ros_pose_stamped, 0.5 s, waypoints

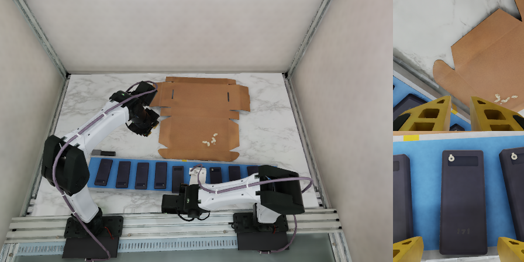R 119 -67 59, 57 -8 -82, -12 -99 2, 63. L 334 104 141, 19 -18 -97, 72 -64 26, 16. Camera -157 -26 977, 50 -5 -87, -3 -100 4
right_pose: {position: {x: 0.1185, y: -0.0667, z: 0.0593}, orientation: {x: 0.953, y: -0.053, z: 0.298, w: 0.025}}
right_gripper: {position: 0.0632}
left_pose: {position: {x: 0.3339, y: 0.1040, z: 0.1405}, orientation: {x: 0.904, y: 0.407, z: 0.053, w: 0.121}}
left_gripper: {position: 0.0157}

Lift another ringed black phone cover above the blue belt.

right_pose: {position: {x: 0.1186, y: -0.0642, z: 0.0450}, orientation: {x: 0.953, y: -0.053, z: 0.298, w: 0.023}}
right_gripper: {position: 0.0628}
left_gripper: {position: 0.0149}
